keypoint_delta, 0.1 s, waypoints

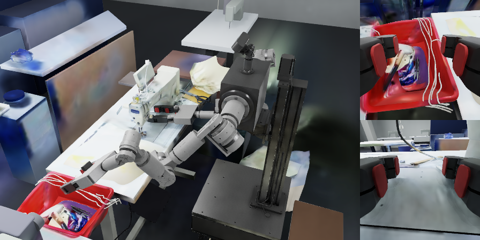R -177 1191 1813, -95 16 28, 30 5 95, 106. L -483 1099 1116, -64 66 40, 53 0 85, 106. Camera 1363, 0 56 83, 100 0 0

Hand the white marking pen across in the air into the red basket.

R518500495500500505499505496 L499500500499499500501500499
